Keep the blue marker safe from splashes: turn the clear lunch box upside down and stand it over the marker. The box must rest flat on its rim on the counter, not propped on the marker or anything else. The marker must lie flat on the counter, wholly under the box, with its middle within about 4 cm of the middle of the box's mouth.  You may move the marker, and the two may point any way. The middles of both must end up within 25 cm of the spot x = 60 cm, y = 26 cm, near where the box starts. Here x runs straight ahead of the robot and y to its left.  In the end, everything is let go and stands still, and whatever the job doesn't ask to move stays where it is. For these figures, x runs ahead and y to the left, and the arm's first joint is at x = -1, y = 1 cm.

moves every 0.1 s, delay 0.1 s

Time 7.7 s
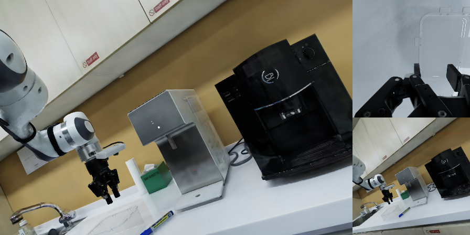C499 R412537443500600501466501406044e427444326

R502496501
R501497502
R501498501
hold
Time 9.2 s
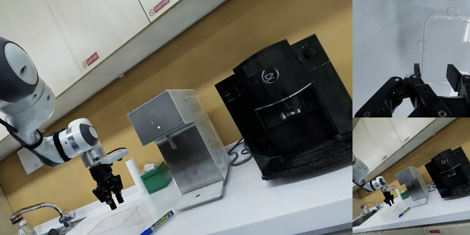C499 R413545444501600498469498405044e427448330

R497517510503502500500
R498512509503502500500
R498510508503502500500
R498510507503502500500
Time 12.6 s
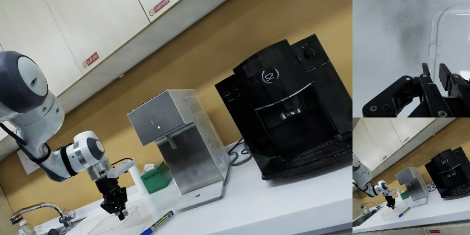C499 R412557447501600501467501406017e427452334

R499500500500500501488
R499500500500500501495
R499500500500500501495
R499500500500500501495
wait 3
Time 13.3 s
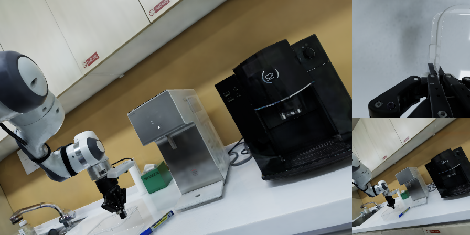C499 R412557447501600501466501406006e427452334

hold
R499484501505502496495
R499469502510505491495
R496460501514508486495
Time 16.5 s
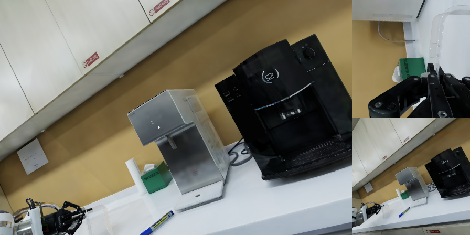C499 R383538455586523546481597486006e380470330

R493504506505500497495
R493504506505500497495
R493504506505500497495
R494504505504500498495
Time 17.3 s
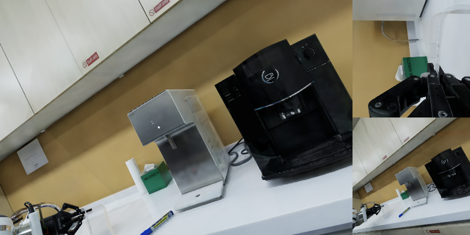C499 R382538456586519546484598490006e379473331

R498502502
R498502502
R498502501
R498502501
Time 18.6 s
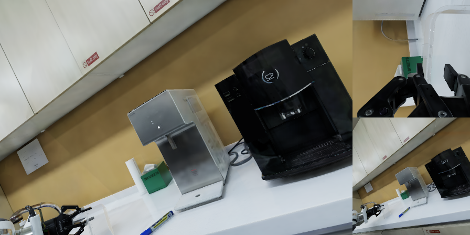C499 R382541457587518547484598491037e378475332

R500495500
R501497499
R501498498
R502499498
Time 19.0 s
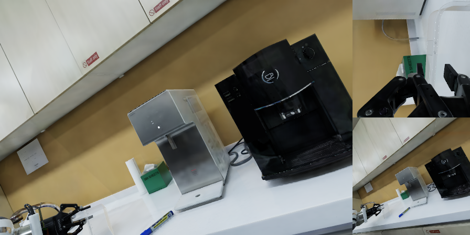C499 R381539457586518547483598492037e378475332

R502500498
R502501498
R491496489500501501505
R479490481501502502505
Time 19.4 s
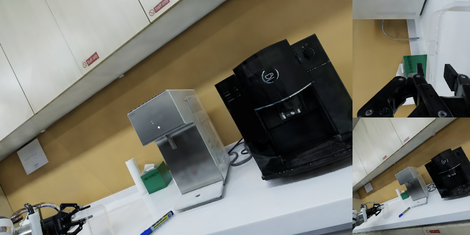C499 R381539457586519547484598491038e378474331

R469485473501503503500
R473486473501504503500
R484480463504509508500
R496473456507514513500
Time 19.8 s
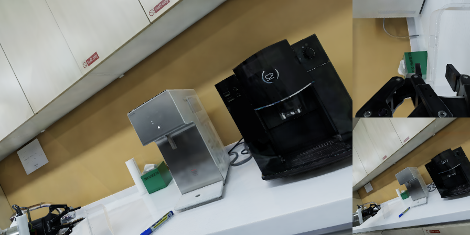C499 R373535453585520548481598492042e377472328

R506467450509517518507
R510463446510519521507
R513462444511519522507
R514464442511519521500
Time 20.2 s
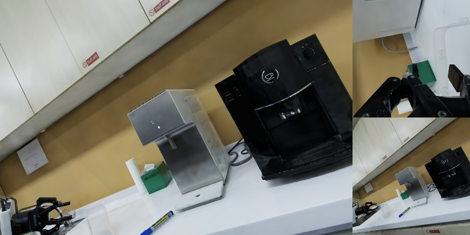C499 R373525442587531538465594503049e379462324

R520477448511519521500
R527490453511520521500
R536508464510519520500
R542521474510518520500
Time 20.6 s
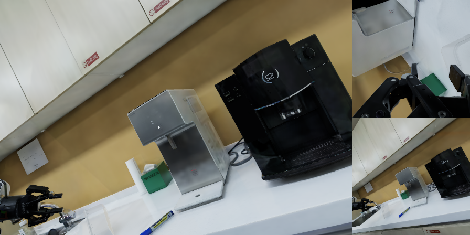C499 R378516430585545528449584520051e386449317

R535524484508514516500
R535527487508514516500
R534528487509514517500
R528524488508513515500
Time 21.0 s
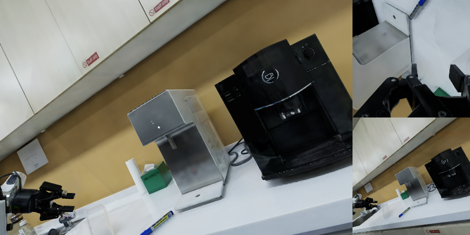C499 R390522426580556521440573534051e394443315

R531524488508514516500
R534524488509514517500
R530521490508513515500
R533522490508514515500
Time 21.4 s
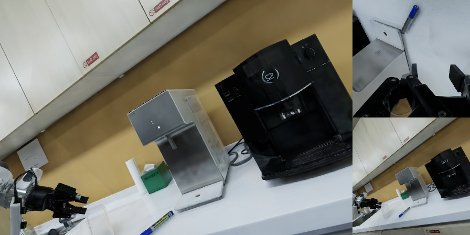C499 R398528425574565517435562544051e400439313

R535523490509515516500
R529521491508513515500
R532522490508514516500
R534523490508515517500
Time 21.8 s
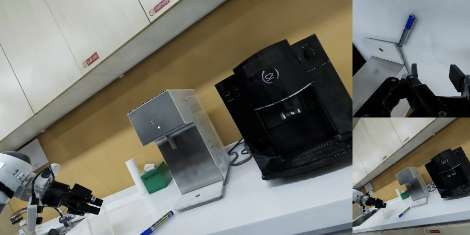C499 R410535423565574515433548556051e407436311

R530519491508514515500
R533520492508515515500
R534521492509515516500
R529519493508514514500
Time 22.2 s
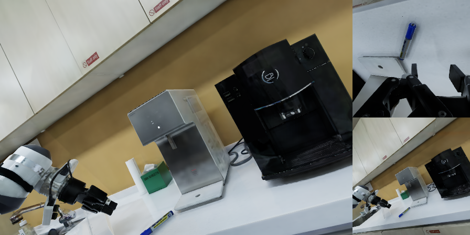C499 R420541422555582513433534567051e412433309

R532520493508515515500
R533521493508515516500
R529518494507514514500
R532519495507514514500
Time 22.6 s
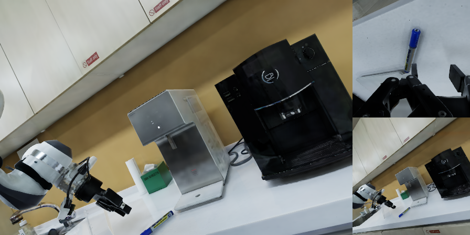C499 R429548420544589514437519575051e417432307

R533521496508515515500
R532521497508514514500
R528524499506512511500
R522524502503509507500
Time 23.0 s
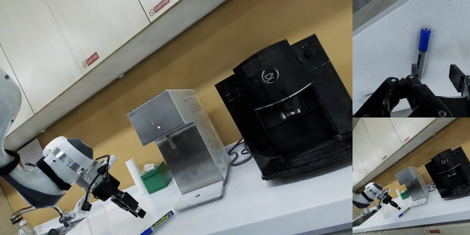C499 R439555418534593516444505583051e421431307

R515523505502506505500
R509518508501505503500
R508518509500504502500
R509517510500503501500
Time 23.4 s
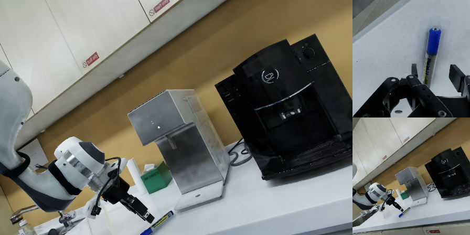C499 R442560417530594517448501585051e423432309

R510516510500503500500
R510515510500503500500
R511514511500503500500
R511514511500503500500
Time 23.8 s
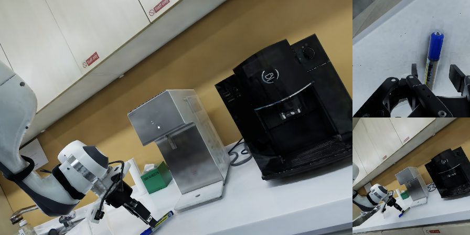C499 R443563417529594517448501585051e422433311

R511513512500503500500
R511512512500503500500
R510509512500503500500
R509506512500503500500
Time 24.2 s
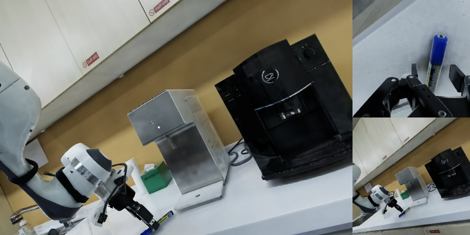C499 R444566417529594517448500585051e422434313

R509504512500503499500
R508503512500503499500
R508503512500503499500
R507503510500503500500
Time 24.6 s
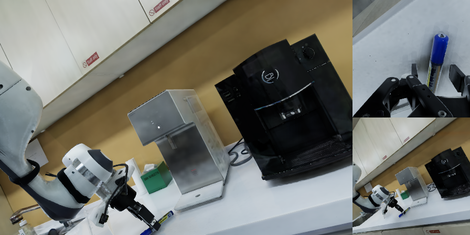C499 R444567418529594517448500585051e422435314

R505503507
R503502504
hold
hold
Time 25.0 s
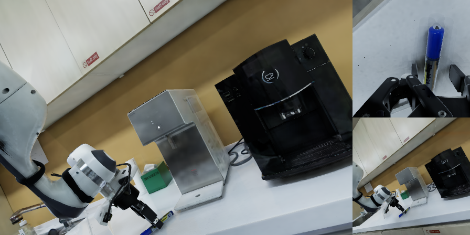C499 R446568421529594517450500587051e422436316

R500498497
R500498496
R500498496
R500498497
R499498497
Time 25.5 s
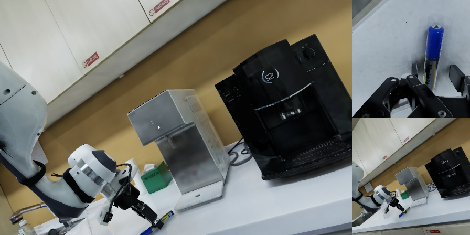C499 R446568421529594517450500587051e422437317

R499498498
R499498498
R499498498
R499498498
R499499498
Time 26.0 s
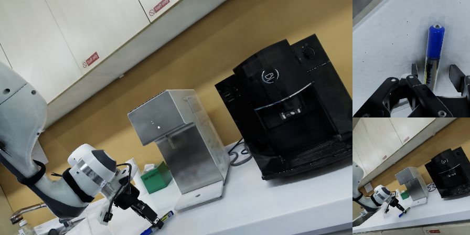C499 R446568421529594517450500587051e422437316

R499500498
R499501498
R499501498
R499501498
R499501498
hold
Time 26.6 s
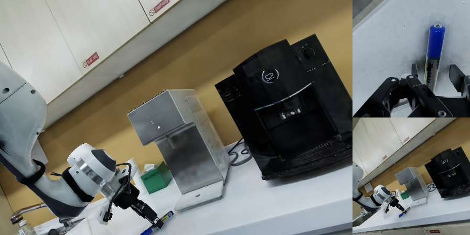C499 R446568420529594516450501587051e422436316

hold
hold
hold
hold
R499500501500500500460
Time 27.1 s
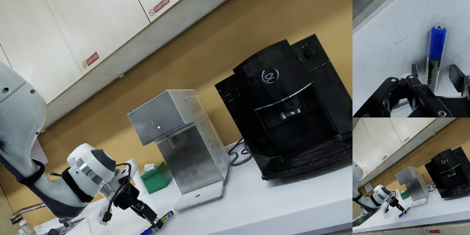C499 R446567420529594516450501587051e422436316

R500500501500500500460
R500500501500500500460
R500500501500500500462
R500500501500500500472
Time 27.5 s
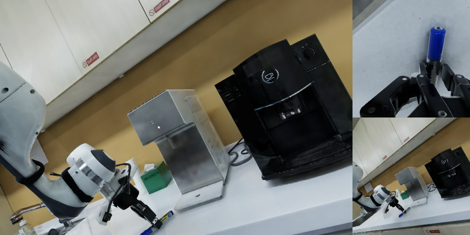C499 R446567420529594516450501587024e422436316

R500500501500500500481
R500500501500500500483
R501500501500500500483
R501500501500500500483
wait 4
R498479503500497499490
R496459506500493499490
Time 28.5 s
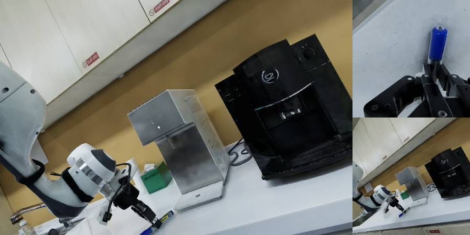C499 R446567420529594516450501586018e422436315

R491461510500486500490
R488470513500480500490
R486487513500476500490
R486500514499474499490
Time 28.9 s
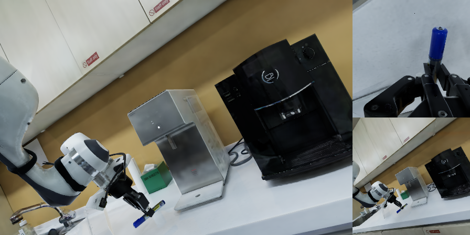C499 R443557424526594521437500578018e423433311

R485507517500473500490
R484510519501473500490
R484512521501473500490
R484512522501473500490
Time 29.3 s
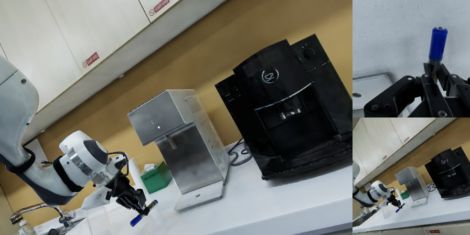C499 R438556427520594526418501558018e424433311

R484512523501472500490
R485511525501472500490
R485511527502472500490
R485511528502473500490
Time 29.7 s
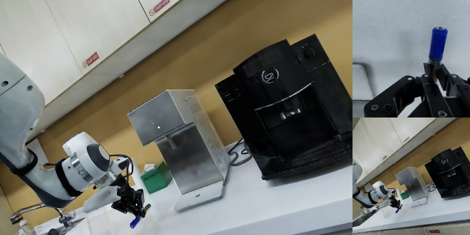C499 R433558431511595530405501532018e426435314

R487514526502476500490
R490517523501481500490
R492517520501485500490
R495518516502491501490
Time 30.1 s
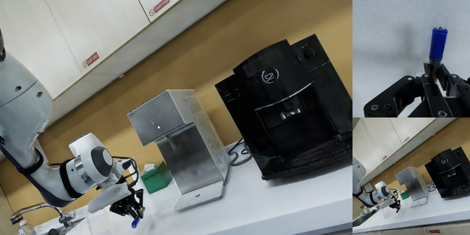C499 R429560436504595532400501509018e429437317

R497517513502495501490
R499517510
R499516509
R499516509
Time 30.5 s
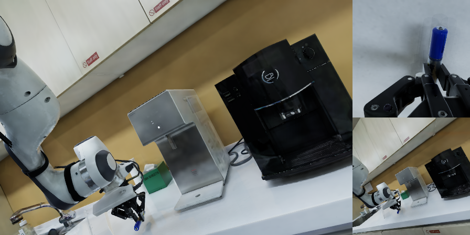C499 R428564437502595532400501503018e430439320

R499514509
R500511509
R500509509
R500507509
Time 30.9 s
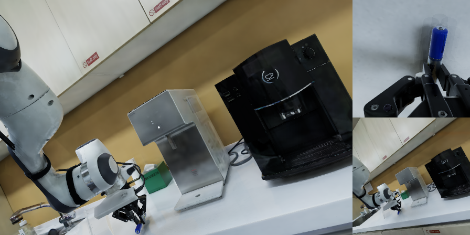C499 R428566437501595532400500502018e431440321

R500506508
R500506508
R500506507
R501505505
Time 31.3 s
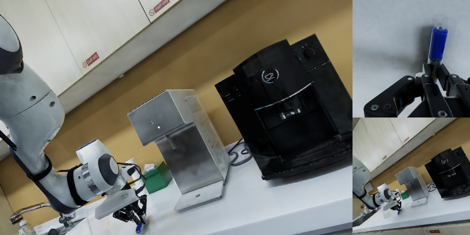C499 R427567438501594533400500502018e431441322

R501503503
hold
hold
hold
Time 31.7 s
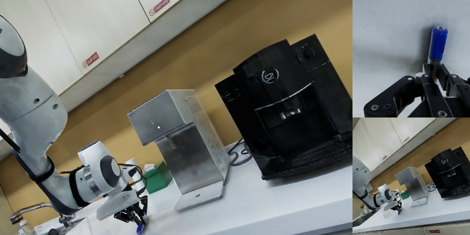C499 R427567440500594534400500502018e431442323

hold
hold
hold
hold
hold
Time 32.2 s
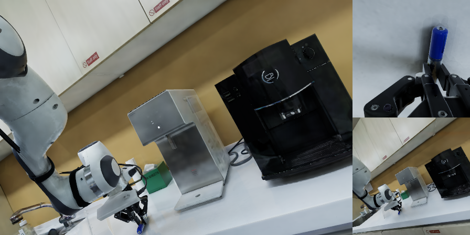C499 R428567440501594534400500502018e431442324

hold
hold
hold
hold
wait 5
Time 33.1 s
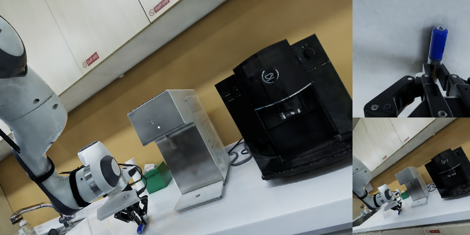C499 R428567440501594534400500502018e431442324

R500500498500500500525
R500500498500500500525
R500500498500500500525
R500500499500500500516
